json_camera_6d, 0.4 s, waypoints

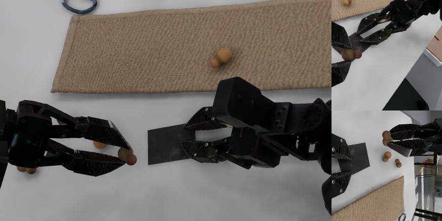R 36 40 798, -64 5 76, 26 -92 28, 20. L -67 64 775, 90 22 37, -35 88 32, 23. Camera 710, -39 -38 -84
{"right": {"position": [0.036, 0.040, 0.798], "rotation": [-0.718, -0.381, -0.582, 0.261, -0.923, 0.282], "gripper": 0.020}, "left": {"position": [-0.067, 0.064, 0.775], "rotation": [0.255, 0.421, -0.870, -0.352, 0.879, 0.323], "gripper": 0.023}}

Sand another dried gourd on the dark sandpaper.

{"right": {"position": [0.042, 0.046, 0.804], "rotation": [-0.727, -0.390, -0.565, 0.267, -0.919, 0.291], "gripper": 0.019}, "left": {"position": [-0.046, 0.062, 0.779], "rotation": [0.246, 0.144, -0.958, -0.206, 0.974, 0.094], "gripper": 0.000}}
